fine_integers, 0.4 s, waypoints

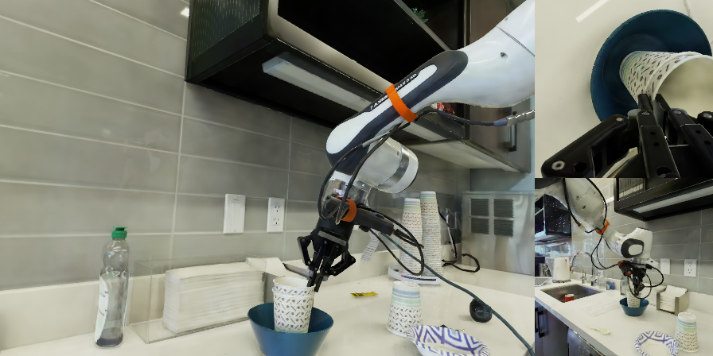R 659 16 134, 17 25 -95, 53 79 30, 5. Camera 228 533 294, 76 -65 8, -65 -75 6
65879,1615,13388,8824,28872,4491,452

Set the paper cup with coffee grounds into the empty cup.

66169,1475,13499,8823,28854,4523,22
